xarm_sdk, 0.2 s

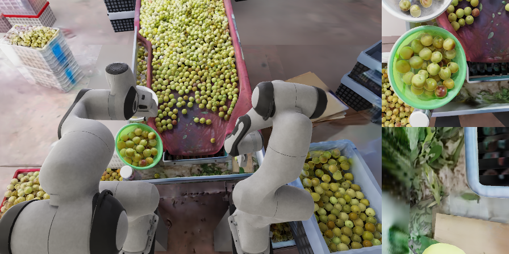R 337 -249 90, -28 -2 -96, 96 5 -28, 33. L 334 252 470, 3 1 -100, -1 -100 -1, 78. Camera -200 28 1242, 54 -1 -84, 1 -100 2
right.set_servo_cartesian([337.5, -249.5, 90.0, -163.8, 0.2, 93.3])
right.set_gripper_position(358)
left.set_servo_cartesian([334.3, 252.4, 470.0, -179.5, -1.7, -0.7])
left.set_gripper_position(850)

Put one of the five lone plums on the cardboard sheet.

right.set_servo_cartesian([336.0, -254.3, 67.2, -163.0, 0.2, 93.0])
right.set_gripper_position(335)
